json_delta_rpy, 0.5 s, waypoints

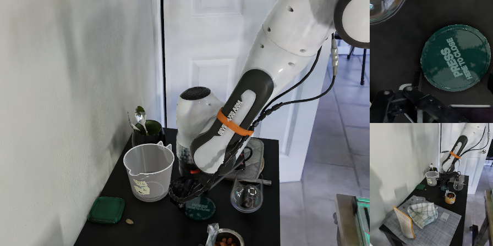R 514 -143 11, -1 0 -100, 50 86 0, 88. Camera 378 588 785, 18 -80 -57, -98 -21 0

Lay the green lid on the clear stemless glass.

{"arm": {"position": {"x": 5.3, "y": -1.3, "z": -7.7}, "rotation": {"roll": 0.0, "pitch": -0.2, "yaw": -0.3}}}
